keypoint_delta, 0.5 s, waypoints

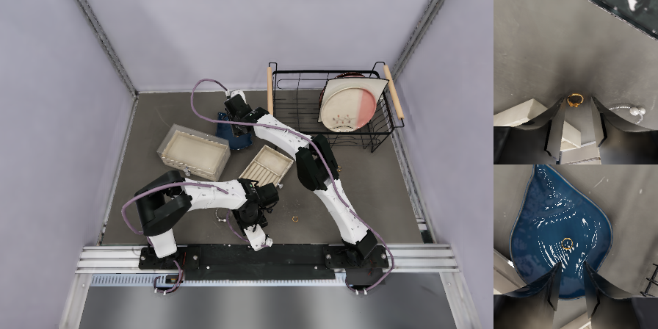R -56 871 641, -21 73 65, 95 -1 32, 30. L -31 932 301, 4 100 -9, -91 0 -42, 37. Camera 946, -3 88 48, 100 3 0

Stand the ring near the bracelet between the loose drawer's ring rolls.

R499498501505499501496499498 L499481500536499516469499485
